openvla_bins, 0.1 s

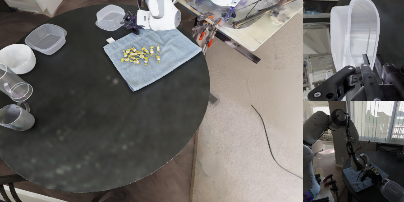R -156 -432 955, -80 -20 56, 36 60 72, 18. Camera 695, 0 -45 -89

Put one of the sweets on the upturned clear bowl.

133 130 126 122 137 124 49
